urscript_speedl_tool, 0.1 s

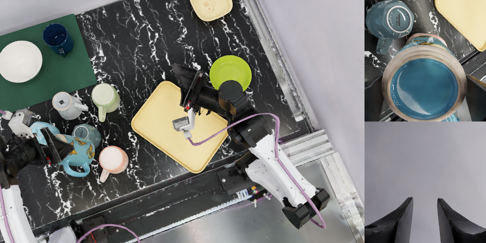R -15 942 341, -89 17 42, -20 -98 -2, 29. L -355 1063 155, 43 70 57, 85 -52 -1, 85. Camera 1306, 0 98 21, 100 0 0

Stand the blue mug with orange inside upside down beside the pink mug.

speedl(in_tool([0.000, 0.000, 0.000, -0.05, -0.01, 0.00]), a=5) # right
rq_move(174) # right
speedl(in_tool([-0.034, -0.146, 0.032, 0.84, 0.19, 0.57]), a=5) # left
rq_move(126) # left
